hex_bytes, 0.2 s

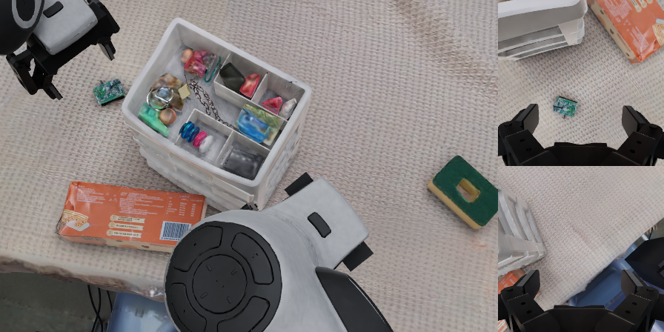R 48 614 93, 19 96 18, 61 3 -79, 85. L -236 667 366, 6 100 -7, -73 -1 -68, 85. Camera 854, 0 95 32, 100 0 0

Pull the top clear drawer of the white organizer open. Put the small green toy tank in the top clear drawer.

74573B86783F86D71B0017747BD8C47EE8308D5002
